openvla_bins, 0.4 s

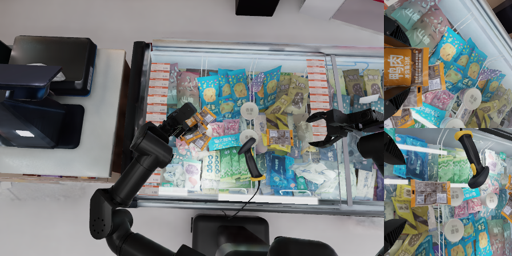R 467 21 1007, -52 23 82, 4 -95 30, 86. L -9 -38 1058, 41 -23 88, 64 77 -9, 66. Camera 1078, 0 -24 -97

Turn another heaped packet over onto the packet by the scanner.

112 140 108 112 91 157 232 137 126 93 126 139 126 149
